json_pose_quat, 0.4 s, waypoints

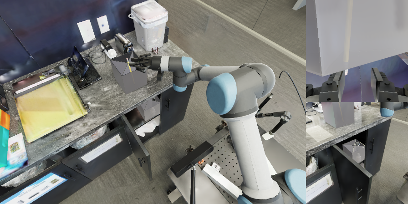R 831 207 185, 70 70 -13, -70 71 7, 30. Camera 201 475 812, 47 -29 -83, -53 -85 -1
{"arm": {"position": [0.831, 0.207, 0.185], "rotation": [0.600, -0.262, 0.704, 0.275], "gripper": 0.030}}

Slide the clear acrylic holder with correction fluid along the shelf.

{"arm": {"position": [0.764, 0.144, 0.249], "rotation": [0.544, -0.311, 0.747, 0.222], "gripper": 0.000}}
